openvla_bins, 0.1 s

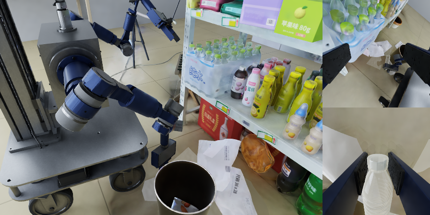R 11 353 1194, -2 90 44, 62 -33 71, 29. L 69 -369 1160, 60 80 -9, -39 19 -90, 86. Camera 998, 0 -83 -56

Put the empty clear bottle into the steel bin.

128 124 127 128 128 128 0 128 128 128 128 128 128 254
